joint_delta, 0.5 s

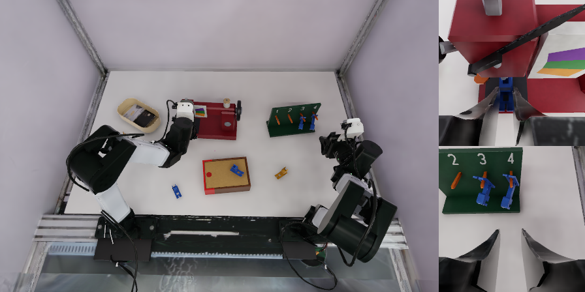R joints -34 68 15 33 -41 -12, 305 -391 116, 96 13 -25, 14 -99 0, 24. L joints -36 101 38 39 -30 -12, 388 119 78, 93 -6 -35, -6 -100 -1, 14. Camera -147 -22 874, 48 2 -88, 2 -100 -1

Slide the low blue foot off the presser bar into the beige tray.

R500500500500500500499 L495494478517498491486
